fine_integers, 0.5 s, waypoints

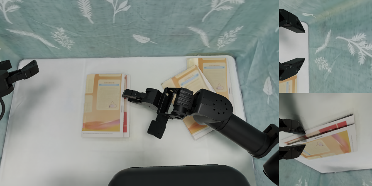R 354 67 28, 30 68 -67, 28 61 74, 33. L 430 398 212, 71 -3 -70, -4 -100 -1, 78. Camera 156 29 761, 28 -1 -96, -5 -100 0
35428,6669,2790,5769,26670,11880,3280,43034,39768,21228,28868,-637,12079,7844

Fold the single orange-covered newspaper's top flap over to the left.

35428,6669,1990,5795,26673,11939,3201,43093,39766,21218,28862,-648,12080,7814
